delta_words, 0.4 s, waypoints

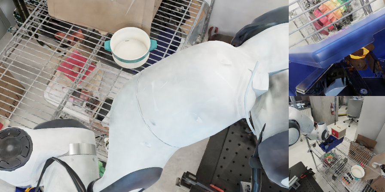R -271 808 185, -18 98 10, -63 -20 75, 37. Camera 848, 0 89 46, 100 0 0

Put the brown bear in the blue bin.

R left 15 down 6 near 1 tipleft 2 close 37
